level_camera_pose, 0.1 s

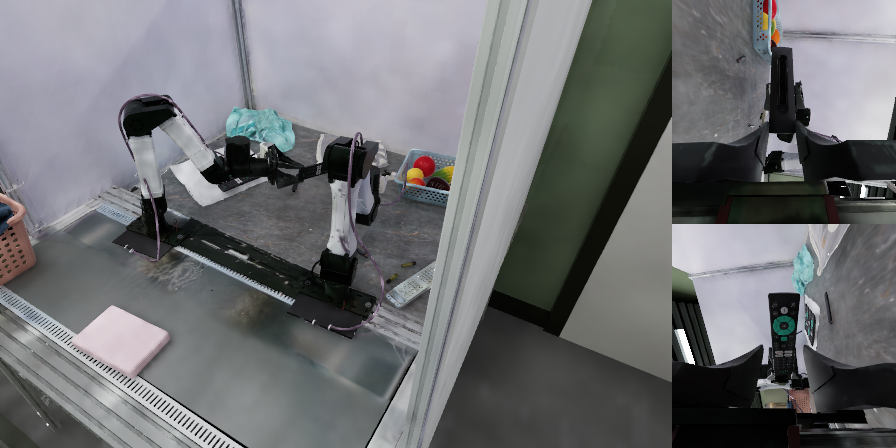R -4 753 1170, -35 4 94, -9 99 -7, 62. L -116 743 1149, 96 12 26, 12 -99 4, 44. Camera 902, 0 64 77, 100 0 0
R499688543465504594491599493062 L471686537596512526512401504044

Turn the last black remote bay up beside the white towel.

R500690534459507591496599491062 L466688535595515526516401499000
